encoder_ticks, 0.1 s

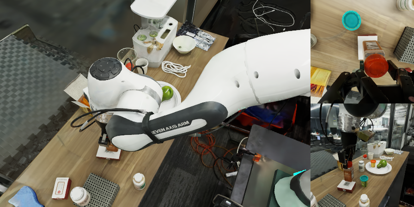R joints 15 26 1 -100 1 134 -8, 670 193 165, 13 6 -99, -37 93 1, 44. Camera 372 400 851, 27 -48 -83, -87 -49 0
2218,2342,2057,911,2061,3568,1957,44

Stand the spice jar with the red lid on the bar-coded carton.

2229,2427,2051,995,2051,3552,1980,5
